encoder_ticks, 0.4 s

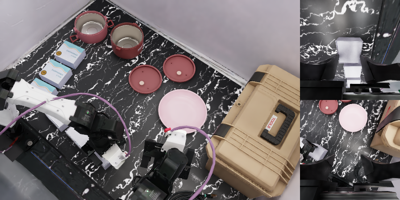R joints 3 49 47 -39 -19 -13, 248 -243 185, 70 35 -63, 44 -90 -1, 92. L joints -63 106 78 -47 10 32, 158 -32 63, -4 -33 -94, -99 11 0, 76. Camera -17 -356 1131, 37 27 -89, 63 -77 3
2081,2606,2587,1603,1835,1900,92,1328,3254,2938,1515,2164,2417,76

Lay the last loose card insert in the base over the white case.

2081,2606,2587,1603,1835,1900,92,1328,3254,2938,1515,2164,2417,70
